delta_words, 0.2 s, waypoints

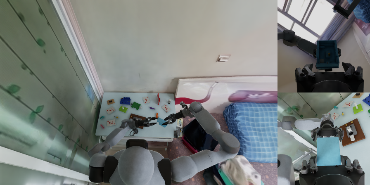R 187 1185 498, -81 56 -16, 23 56 79, 63. L 133 1182 515, 92 -39 0, 23 55 80, 79. Camera 1396, -1 83 56, 100 2 0

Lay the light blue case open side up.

R up 1 away 1 tipaway 0 close 14 L right 4 up 2 away 1 tipaway 0 close 31
